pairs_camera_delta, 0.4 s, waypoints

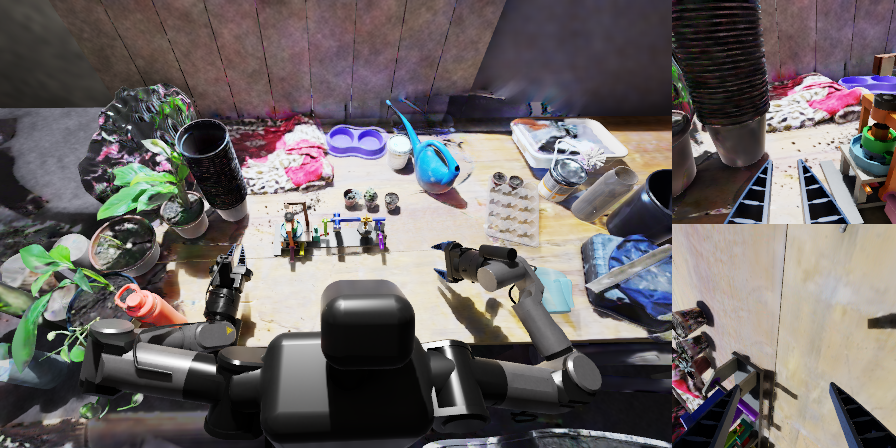R 326 114 1160, -37 -5 93, 15 98 11, 69. L -303 76 1094, 6 -83 56, 100 8 1, 19. Camera 1154, 1 -51 -86

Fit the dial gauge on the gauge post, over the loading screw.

R: position x=+61 y=+11 z=-9 rotation rx=+7.9 ry=+5.1 rz=-24.9 grip=+1 | L: position x=+0 y=+0 z=+0 rotation rx=-0.1 ry=+0.0 rz=+0.0 grip=-1
